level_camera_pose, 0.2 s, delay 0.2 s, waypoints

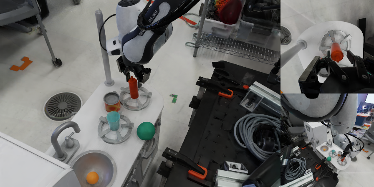R -25 723 686, 3 100 -1, 82 -3 -57, 53. Camera 820, 0 76 65, 100 0 0
R494681422503600499582497443053

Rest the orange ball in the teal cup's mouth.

R492665418502600499582497443060
